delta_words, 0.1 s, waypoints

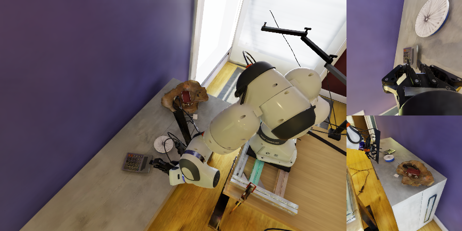R -98 966 456, -77 49 41, 50 86 -8, 31. Camera 1032, 0 79 62, 100 0 0

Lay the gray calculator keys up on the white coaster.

R left 2 down 30 away 5 tipaway 0 close 1
